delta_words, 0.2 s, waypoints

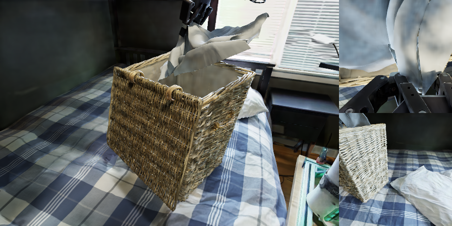R 55 103 659, -37 92 11, -61 -15 -78, 32. Camera 734, 0 52 85, 100 -1 0

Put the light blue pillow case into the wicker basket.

R left 10 down 50 tipnear 2 tipright 2 close 32
